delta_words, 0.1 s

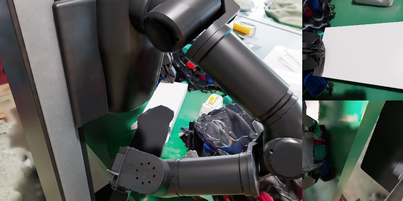R -44 692 623, 5 75 66, -95 -16 26, 51. L 94 663 1121, 36 93 11, -91 32 26, 0. Camera 716, 0 57 82, 100 0 0

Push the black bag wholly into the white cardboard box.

R right 11 up 10 away 27 tipaway 3 cw 1 close 1 L left 3 down 5 near 4 tipnear 1 tipleft 1
